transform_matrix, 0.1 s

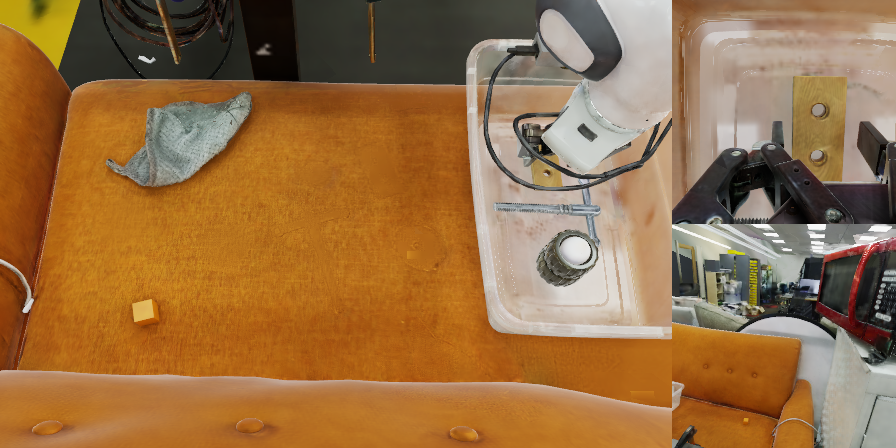R 334 415 35, -26 0 -97, 3 100 0, 58. Camera 769 104 675, -45 0 -89, 0 100 0
matrix: -0.966 0.033 -0.258 0.334 0.033 0.999 0.004 0.415 0.258 -0.005 -0.966 0.035; gripper: 0.058

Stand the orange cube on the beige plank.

matrix: -0.965 0.042 -0.258 0.334 0.042 0.999 0.006 0.414 0.258 -0.005 -0.966 0.054
